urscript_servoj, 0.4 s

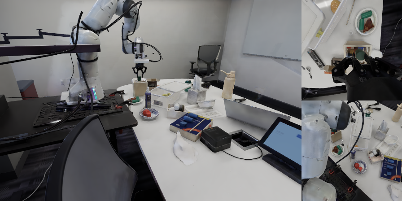R joints 16 41 25 -110 -28 145 -17, 466 407 195, 1 0 -100, -97 26 -1, 39. Camera -42 -1002 580, 37 84 -39, 92 -40 0
servoj([0.2855, 0.7075, 0.4321, -1.9221, -0.4871, 2.5298, -0.2960])
rq_move(142)

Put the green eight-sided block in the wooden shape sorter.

servoj([0.3454, 0.8724, 0.3651, -1.8329, -0.5392, 2.6133, -0.2657])
rq_move(255)
